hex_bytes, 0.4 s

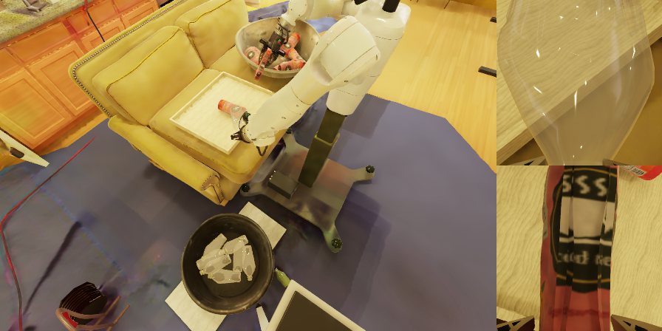R 68 735 1099, -50 84 -20, -87 -47 16, 34. L -25 788 638, -19 80 56, 96 4 28, 27. Camera 1127, -2 85 52, 100 2 0

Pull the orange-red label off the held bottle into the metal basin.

5C37B16D67D27BA8FDB8A56271E743A3E7AD53ACDB
